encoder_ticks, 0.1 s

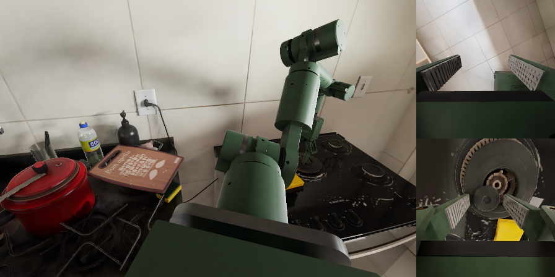R joints 100 41 -46 76 28 63 5, -159 -881 32, 1 0 -100, -63 77 0, 65. L joints -110 -92 106 -137 1 141 -15, 444 436 3, 28 0 -96, 1 -100 1, 85. Torso joints 172. Base. Head -76 31. Camera 66 -52 595, 21 -82 -53, -97 -25 1
3181,2515,1521,2914,2372,2764,2105,65,798,1002,3250,488,2061,3652,1872,85,172,0,0,2048,1187,2405

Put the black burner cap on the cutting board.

3183,2519,1521,2922,2374,2756,2101,59,798,1002,3250,488,2061,3652,1872,85,172,0,0,2048,1188,2405
